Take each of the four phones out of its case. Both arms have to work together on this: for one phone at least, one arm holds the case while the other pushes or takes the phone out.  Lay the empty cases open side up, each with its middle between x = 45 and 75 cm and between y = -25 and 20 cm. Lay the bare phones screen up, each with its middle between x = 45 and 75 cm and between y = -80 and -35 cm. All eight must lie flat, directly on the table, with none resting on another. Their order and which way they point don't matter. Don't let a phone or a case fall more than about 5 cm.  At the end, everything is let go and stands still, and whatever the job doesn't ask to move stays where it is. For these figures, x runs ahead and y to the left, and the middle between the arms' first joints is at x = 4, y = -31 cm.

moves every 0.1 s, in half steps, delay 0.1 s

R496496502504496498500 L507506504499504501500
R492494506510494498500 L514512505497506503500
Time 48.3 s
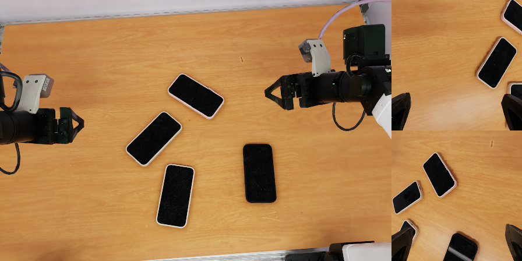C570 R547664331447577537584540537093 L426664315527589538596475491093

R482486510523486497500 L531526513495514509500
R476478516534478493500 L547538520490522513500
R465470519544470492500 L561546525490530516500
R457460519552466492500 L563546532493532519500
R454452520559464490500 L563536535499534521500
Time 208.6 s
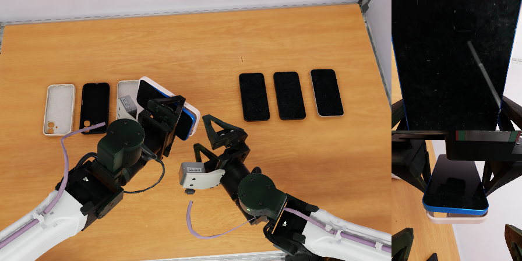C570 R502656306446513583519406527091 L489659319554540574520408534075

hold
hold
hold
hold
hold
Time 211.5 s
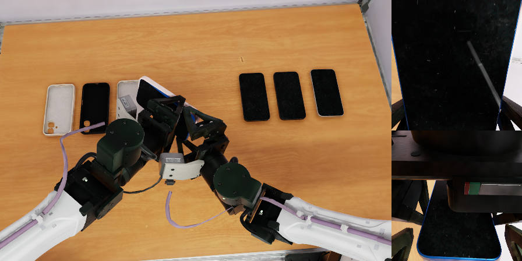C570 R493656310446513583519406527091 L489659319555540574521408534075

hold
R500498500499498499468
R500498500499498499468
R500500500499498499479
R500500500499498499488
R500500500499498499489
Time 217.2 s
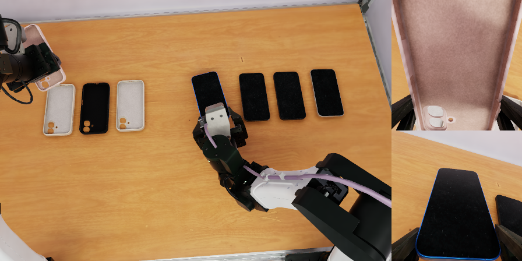C570 R512693331489538592596479520072 L401678356504588547591477535075

R523542533506534531490 L428578431450526518490
R519540524509526522490 L433578425448526517490
R516538518512520514490 L434578424448526514490
R513526515514518511490 L440578418446528510490
R512518514514516508490 L443576415446530507490
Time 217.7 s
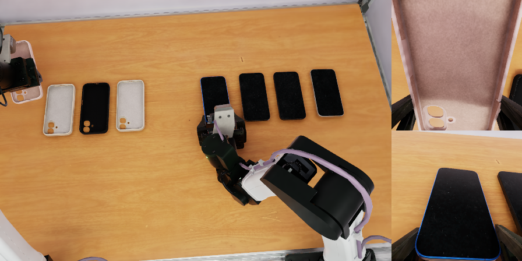C570 R513704334494538592599491510072 L386687350497596529597496523075

R514514508509514505490 L451578415448526503490
R516510507504512501490 L464576416450524500490
R516508504503512500490 L484564430459516497490
R517510502503510497490 L500564439463510492490
R517510502503510497490 L507560449467506491490
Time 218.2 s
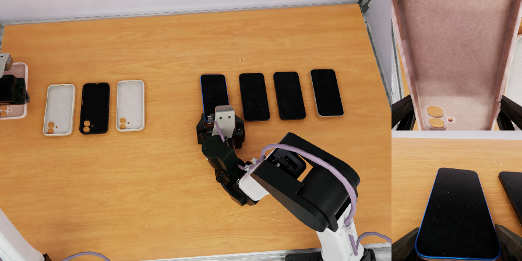C570 R513704335494535593599494509072 L377695342495599512600504509075

R517508502503510497490 L510560454471502489490
R517508502503510497490 L510554454474498489490
R513508501501508496490 L512550456474496489490
R510506501500506497490 L512546456476494491490
R506504500 L512550456474494489490
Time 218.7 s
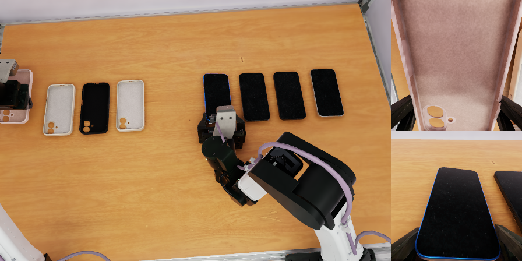C570 R515705335498534594600493505072 L377700341496600508600503505075

R504504498 L514552456474494489490
L514550456474494489490
L513546457476494491490
L513542457477494489490
L513536460479494491490
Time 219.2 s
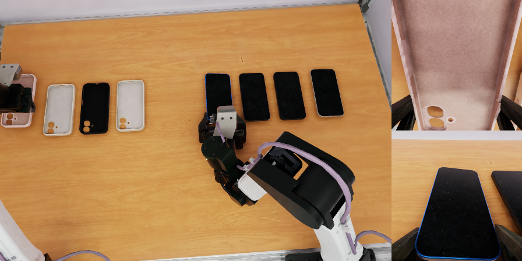C570 R515705335499533594600493504072 L377704340497600505600502505075

L513532460479494491490
L512530462480494492490
L512528462480494492490
L512528462480494492490
L512528462481494491490
L512526464481494491490
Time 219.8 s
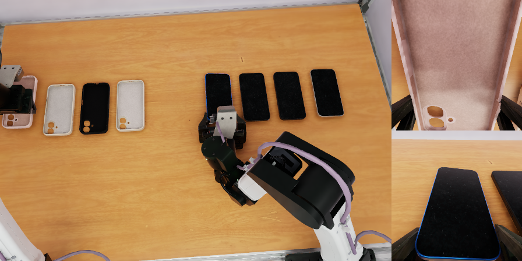C570 R515705335499534594600493504072 L377706339498600503600502505075

L509516470486494492490
L508506480490494496490
L505500489496496499490
L504500493
L504500496
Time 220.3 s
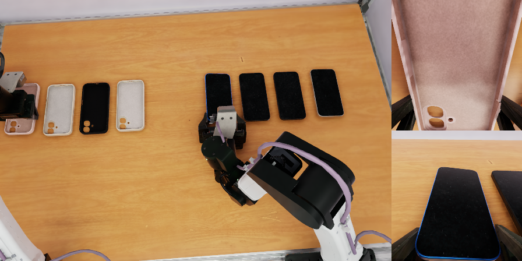C570 R515705335499534594600493504072 L378708336501600497600499507075

L504502496
L504500496
L504500496
L504500496
L501500496
L501500496
L501500496
L501500496
L501500496
R499500499500500500517 L501502496499500499516
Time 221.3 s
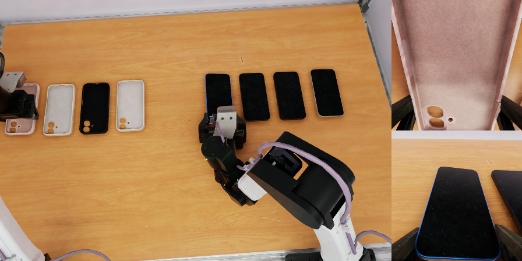C570 R515705335499534594600493504072 L378708336501600497600499508075

R499500499500500500517 L501500496499500499516
R499500499501500499514 L500500497499500499514
L499500504
L497500503
L497500503
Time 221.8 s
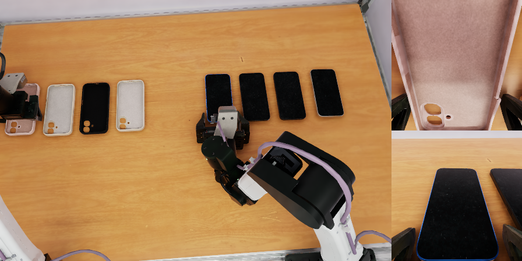C570 R515706335499534594600494503087 L379708335502600496600499508089

R499490499 L497492506504500501500
R497482497 L496484507
R497452494 L495452511511500505500
R497420492 L493422516520500508500
R497392480 L492392512529500511500
R495374473506500506500 L489368509536500515500
R502394455504500504500 L487368493540500516500
R508420442 L487386479541500517500
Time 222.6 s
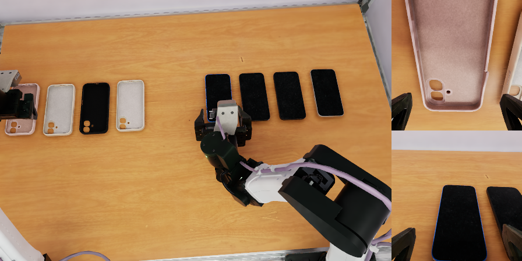C570 R514689332497534594600492506087 L379695332499600503600501508089

R514442433500506500505 L489410468540500516500
R515448432501508501505 L488422469540502516500
R516454446503510506500 L484434490537504516500
R517458459504510507500 L485440505533506515500
R518472481504512507500 L484454523529506511500
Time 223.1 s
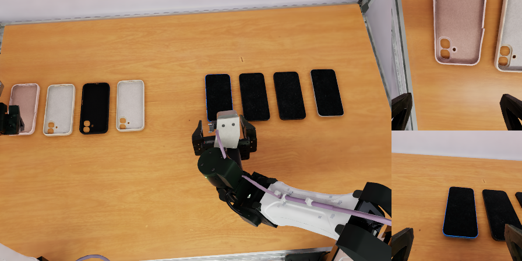C570 R514680319496536593599489509091 L379684320493599514599506511089

R517484491504510507500 L487468529523506508500
R513488498506510508500 L488474530520504508500
R508484500506508511500 L489476531519504507500
R504482501507508513500 L492474531519504507500
R503480503507508513500 L492474528517504505500
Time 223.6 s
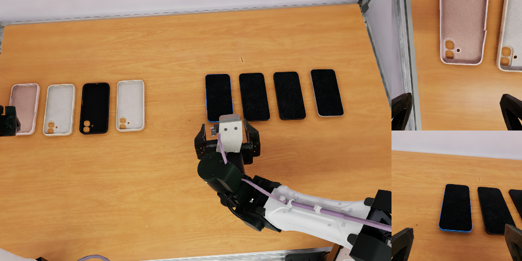C570 R516680318498537593599488507091 L378683321491598518599507510089

R501480501507506513500 L495478523513504504500
R500482503507504510500 L498484514509502503500
R497486503506502508500 L499494507
R497490503
R496496502
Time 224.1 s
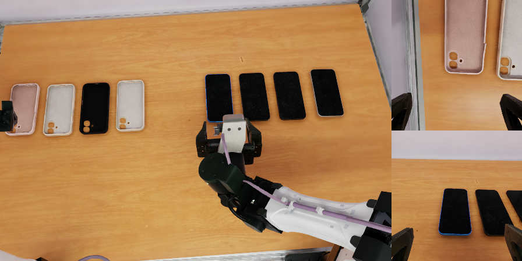C570 R516678318499534594600492503091 L378680323489596525599509509090

hold
hold
hold
hold
hold
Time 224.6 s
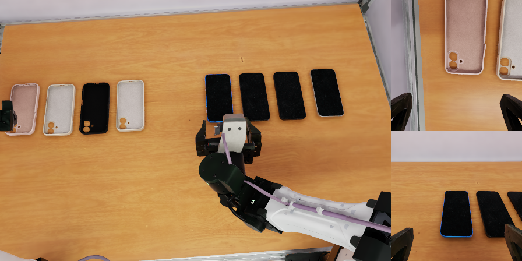C570 R516677318499533594600493503091 L378680323489596525599509509090

hold
hold
hold
hold
hold
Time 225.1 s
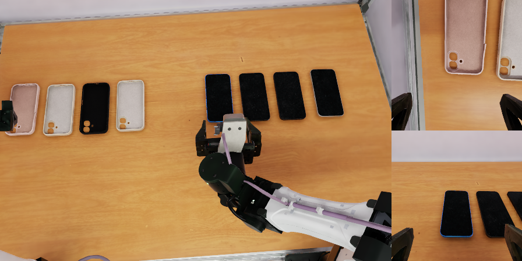C570 R516677318499533594600493503091 L378680323489596525599509509090

hold
hold
hold
hold
hold
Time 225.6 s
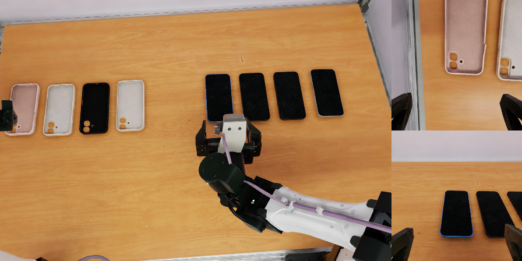C570 R516677318499533594600493503091 L377680323489596525599509509090

done
